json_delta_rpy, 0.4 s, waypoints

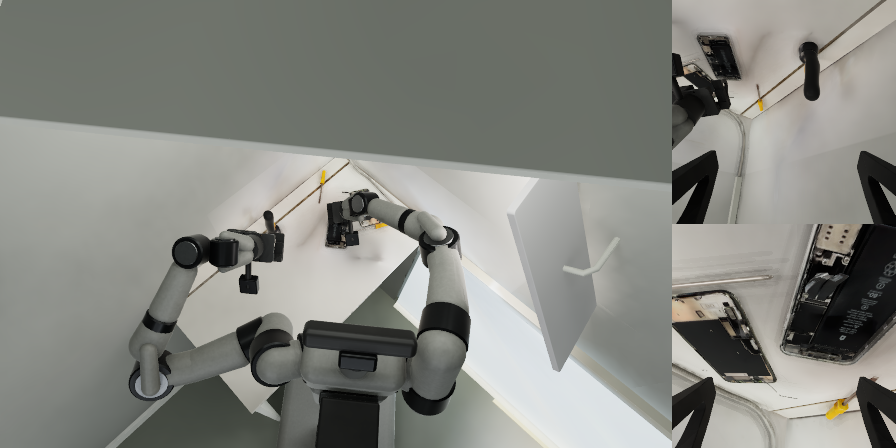R 529 38 65, 42 -1 -91, -19 98 -10, 89. L 274 247 319, 54 -4 -84, 1 100 -4, 89. Camera -149 34 1245, 47 3 -88, 10 -99 2

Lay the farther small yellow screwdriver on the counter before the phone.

{"right": {"position": {"x": 15.1, "y": -48.7, "z": 10.0}, "rotation": {"roll": -7.2, "pitch": 5.2, "yaw": 8.7}, "grip": 0.54}}
